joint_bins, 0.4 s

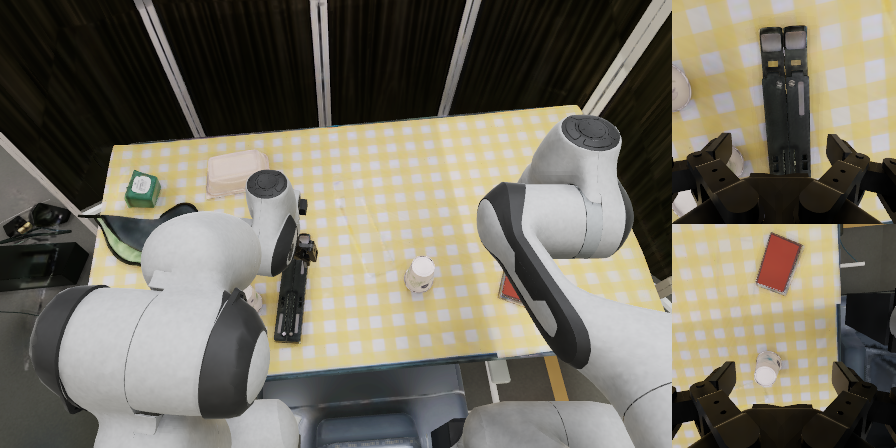R joints -1 -41 -1 -153 0 113 45, 336 -260 313, 2 1 -100, -100 3 -2, 85. L joints 12 -2 -23 -154 0 152 -46, 405 178 105, 0 1 -100, -16 -99 -1, 85. Camera -45 49 1121, 47 1 -88, -2 -100 -2

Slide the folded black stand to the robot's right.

128 128 128 128 128 128 128 255 126 130 129 128 127 131 123 255
